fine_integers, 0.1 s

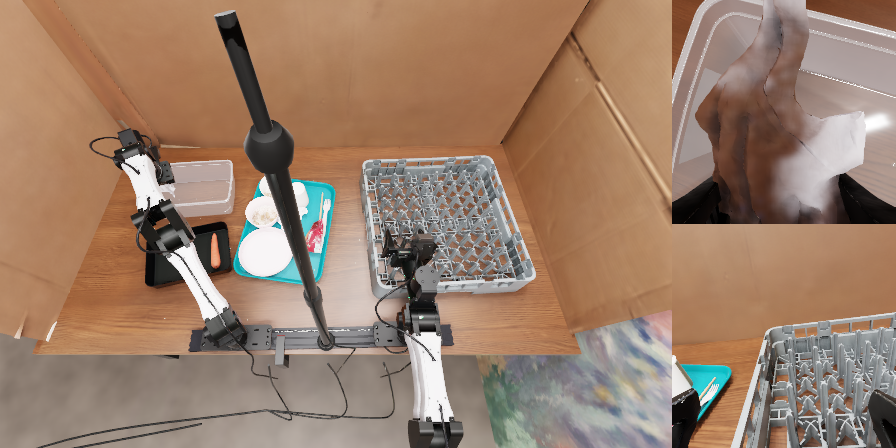R 248 -241 208, 100 7 -3, 7 -99 -15, 92. L 501 541 133, 34 20 -92, 36 -93 -7, 50. Camera -158 -20 1018, 48 -3 -88, -3 -100 1
24754,-24092,20780,-21461,840,-20740,9211,50107,54129,13317,-29001,-5139,-5624,5033

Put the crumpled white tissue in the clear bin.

24753,-24093,20803,-21454,839,-20749,9210,49689,53720,5952,-29601,-5172,-4525,1069
